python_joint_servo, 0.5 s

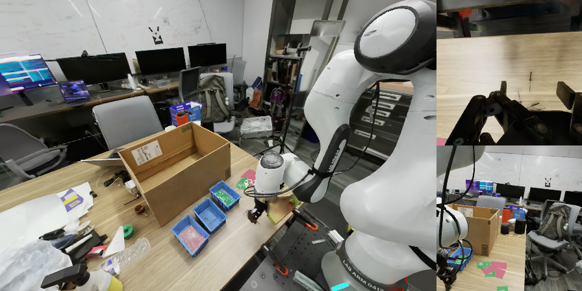R joints -52 24 40 -158 -88 163 76, 310 34 52, 0 -1 -100, 7 100 -1, 70. Camera 99 395 738, 65 -47 -59, -62 -79 -5
arm.servo_j([-0.915, 0.418, 0.696, -2.760, -1.535, 2.847, 1.325])
arm.gripper.move(0.070)

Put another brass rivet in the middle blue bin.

arm.servo_j([-0.856, 0.572, 0.624, -2.667, -1.675, 2.804, 1.425])
